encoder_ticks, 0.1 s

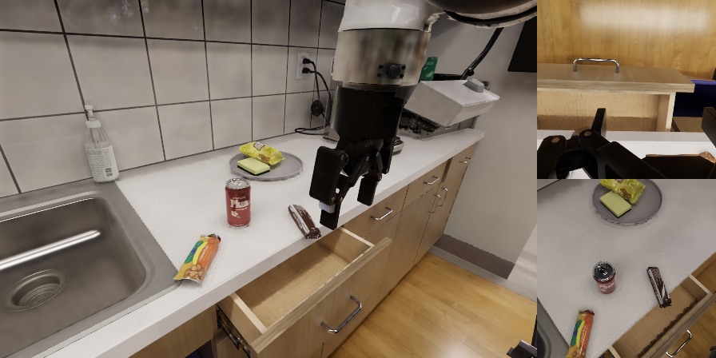R joints 3 -12 6 -141 3 130 4, 449 77 353, 0 2 -100, -2 100 2, 87. Camera 301 363 545, 66 -62 -42, -67 -74 2
2080,1912,2120,442,2085,3525,2092,87

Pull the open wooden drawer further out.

2061,2011,2106,485,2061,3579,2079,87
